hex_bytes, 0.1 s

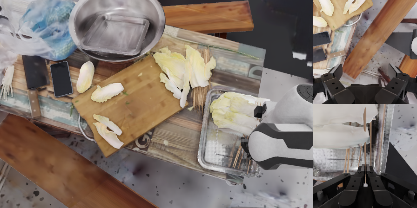R 307 809 145, -9 97 -22, 98 4 -20, 2. L -372 543 169, -1 100 1, 8 1 -100, 85. Camera 869, 0 93 37, 100 0 0

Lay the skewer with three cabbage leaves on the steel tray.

8008008008037FC7F2B51800800800800800800004
